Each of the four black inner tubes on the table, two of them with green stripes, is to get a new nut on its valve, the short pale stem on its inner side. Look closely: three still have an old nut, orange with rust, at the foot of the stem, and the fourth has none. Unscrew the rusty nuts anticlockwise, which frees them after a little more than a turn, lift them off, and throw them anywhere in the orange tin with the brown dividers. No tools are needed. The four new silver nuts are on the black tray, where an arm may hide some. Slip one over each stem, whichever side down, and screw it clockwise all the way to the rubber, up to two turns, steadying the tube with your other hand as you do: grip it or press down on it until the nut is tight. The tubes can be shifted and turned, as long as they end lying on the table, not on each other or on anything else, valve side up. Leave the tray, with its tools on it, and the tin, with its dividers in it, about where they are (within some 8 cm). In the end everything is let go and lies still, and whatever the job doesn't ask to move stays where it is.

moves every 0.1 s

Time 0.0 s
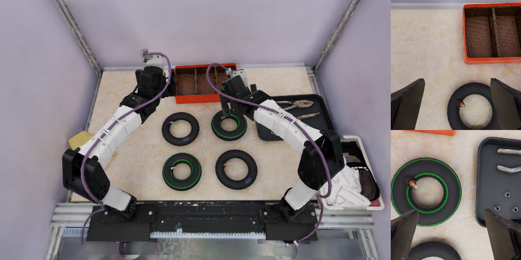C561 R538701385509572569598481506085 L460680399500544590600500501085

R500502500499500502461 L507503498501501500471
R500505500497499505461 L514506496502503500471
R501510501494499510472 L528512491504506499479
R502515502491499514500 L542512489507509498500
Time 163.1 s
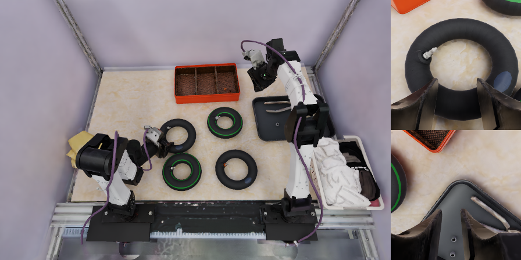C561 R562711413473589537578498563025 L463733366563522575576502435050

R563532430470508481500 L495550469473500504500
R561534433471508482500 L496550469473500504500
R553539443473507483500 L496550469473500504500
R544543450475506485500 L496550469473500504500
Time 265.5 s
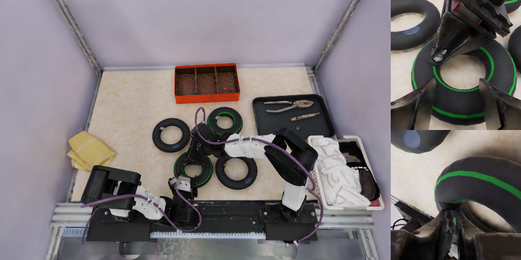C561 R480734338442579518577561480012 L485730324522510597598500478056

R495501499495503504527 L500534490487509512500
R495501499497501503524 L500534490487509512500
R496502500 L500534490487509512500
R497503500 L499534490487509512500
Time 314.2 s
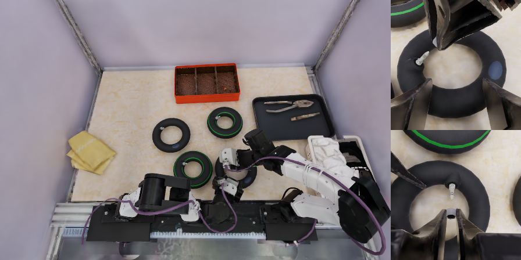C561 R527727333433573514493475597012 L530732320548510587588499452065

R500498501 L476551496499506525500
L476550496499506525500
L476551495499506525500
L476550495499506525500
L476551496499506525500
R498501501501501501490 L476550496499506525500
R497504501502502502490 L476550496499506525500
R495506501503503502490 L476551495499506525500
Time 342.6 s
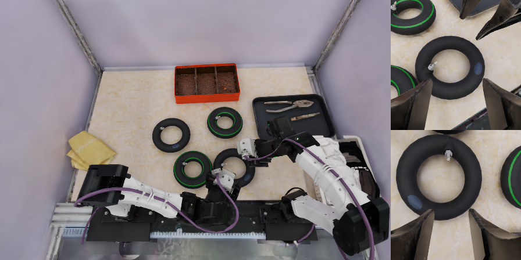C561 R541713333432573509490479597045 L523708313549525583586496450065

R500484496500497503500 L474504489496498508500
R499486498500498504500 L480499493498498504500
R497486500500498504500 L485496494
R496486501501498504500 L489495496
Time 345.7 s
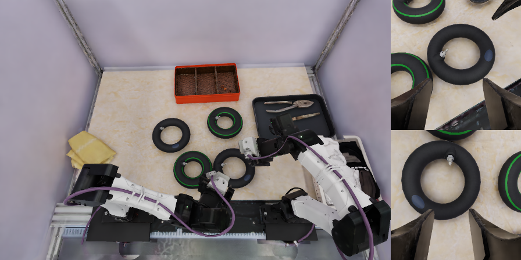C561 R540709332430571507488478597045 L516708310546529584587499452065

hold
hold
hold
hold
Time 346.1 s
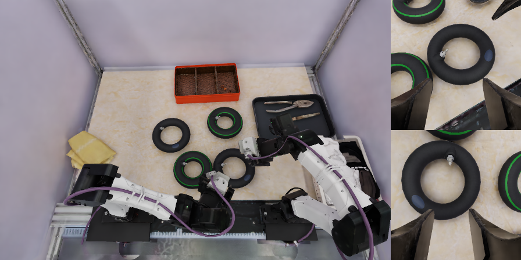C561 R540709332430571507488478597045 L516708310546529584587499452065

done
